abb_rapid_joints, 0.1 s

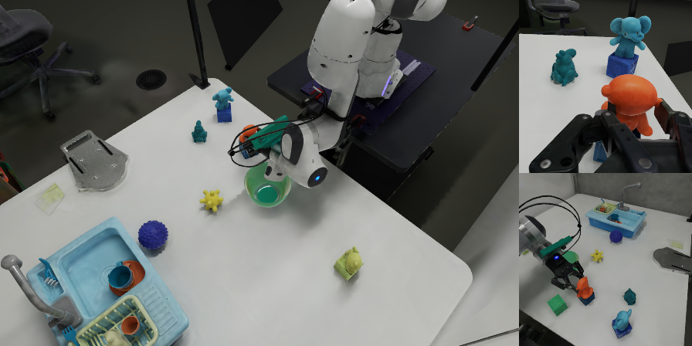R joints 14 47 -6 -121 -64 110 -18, 425 -156 105, -18 -91 -37, -98 16 9, 48. Camera 948 384 989, -40 -39 -83, -70 71 0
MoveAbsJ [13.7,46.7,-6.0,-121.0,-64.1,110.2,-18.3], vmax, fine, tool0;
g_MoveTo 47.9;

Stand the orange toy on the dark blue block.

MoveAbsJ [13.2,47.0,-6.0,-120.9,-64.8,112.0,-17.8], vmax, fine, tool0;
g_MoveTo 8.3;
